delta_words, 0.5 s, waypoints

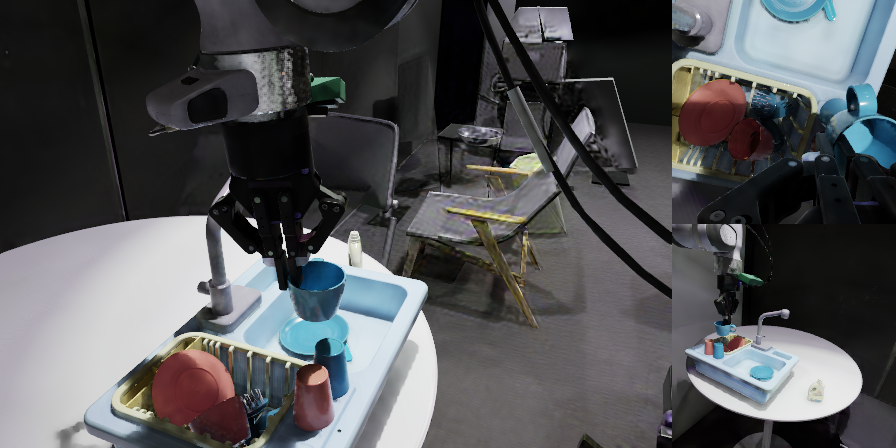R -46 265 444, 10 100 1, 98 -10 -16, 5. Camera 497, 0 43 90, 100 0 0

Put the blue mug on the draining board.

R left 38 down 15 near 81 tipnear 1 ccw 3 close 5
